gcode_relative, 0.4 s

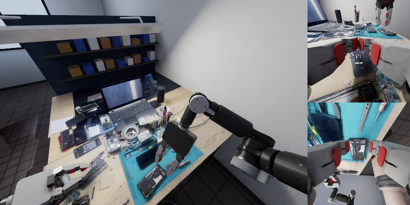R 310 -56 50, -30 33 -90, -76 -65 1, 67. L 309 348 48, 53 -80 -28, -84 -55 -2, 12. Base. Camera 77 1 691, 78 -1 -62, -2 -100 0

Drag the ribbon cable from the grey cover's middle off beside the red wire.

T1 G91 G1 X18.1 Y-36.3 Z37.2 A-0.5 B-0.6 C-3.5 S102.0
T2 G91 G1 X0.0 Y0.4 Z0.1 A0.0 B0.0 C0.0 S12.1
